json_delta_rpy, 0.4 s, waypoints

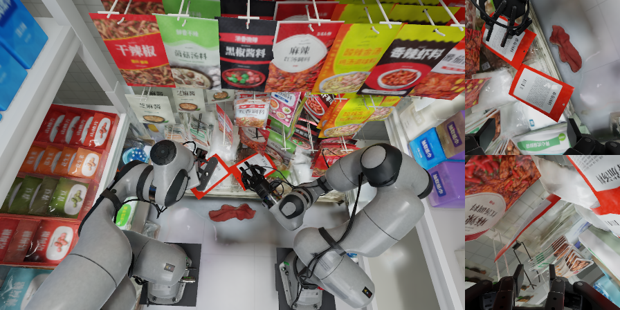R 421 -25 256, 76 65 2, -44 55 -71, 35. L 327 161 411, 27 -13 -95, -87 40 -30, 90. Camera -37 23 1277, 45 1 -89, 4 -100 1

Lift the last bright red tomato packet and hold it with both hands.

{"right": {"position": {"x": 50.1, "y": 20.2, "z": 40.7}, "rotation": {"roll": 21.2, "pitch": 6.3, "yaw": -2.8}}, "left": {"position": {"x": 0.2, "y": -0.2, "z": 0.1}, "rotation": {"roll": -0.1, "pitch": 0.0, "yaw": 0.0}}}
